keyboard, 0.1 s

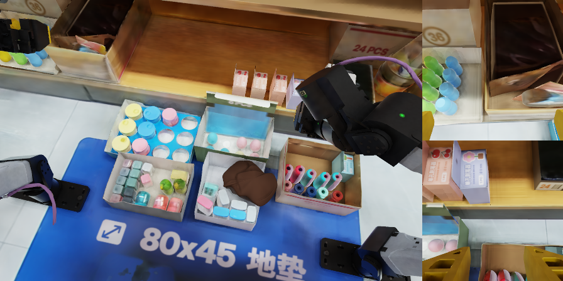R 226 486 322, 9 74 66, 98 3 -17, 39. L -409 405 495, 17 58 80, 98 0 -21, 93. Camera 703, 0 88 47, 100 0 0

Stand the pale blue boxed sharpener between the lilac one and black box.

R> d15 f15 s9 e1
